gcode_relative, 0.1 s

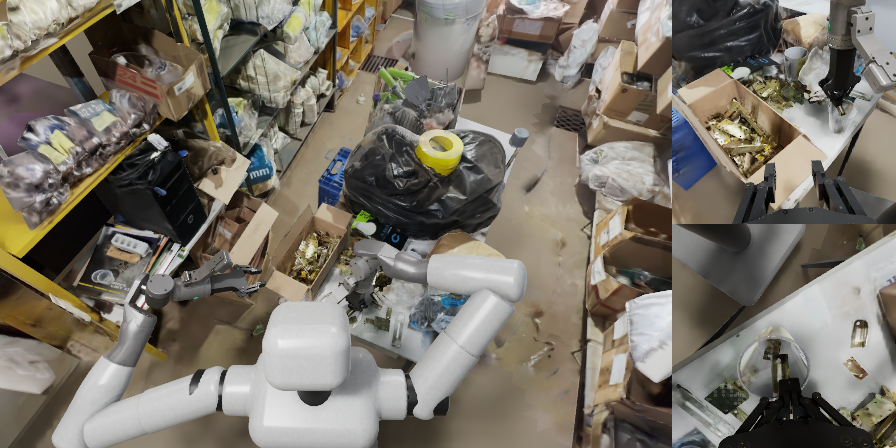R 284 -89 92, -9 11 -99, 76 64 0, 1. L 303 176 245, 36 -84 -40, -92 -39 0, 35. Camera -138 -31 1199, 55 0 -84, 2 -100 2

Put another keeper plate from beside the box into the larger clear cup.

T1 G91 G1 X-2.2 Y-0.7 Z-2.9 A-1.0 B-0.6 C0.0 S0.0
T2 G91 G1 X0.0 Y0.0 Z0.0 A0.0 B0.0 C0.0 S36.0
